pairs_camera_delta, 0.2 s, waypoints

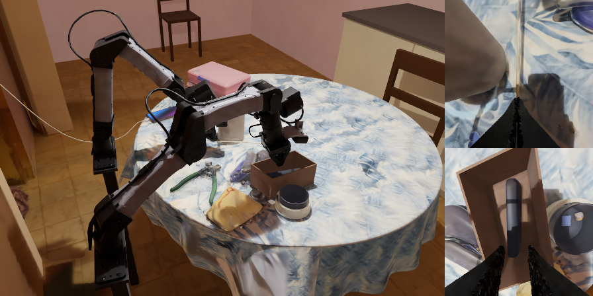R 174 37 1107, 24 75 61, 26 56 -79, 30. L -32 -35 1324, 50 67 56, -10 68 -72, 2. Camera 770, 0 -82 -57

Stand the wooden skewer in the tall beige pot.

R: position x=-1 y=-3 z=-2 rotation rx=+0.3 ry=+0.3 rz=-0.6 grip=-1 | L: position x=+1 y=+0 z=+1 rotation rx=+0.3 ry=+0.1 rz=-0.7 grip=-2
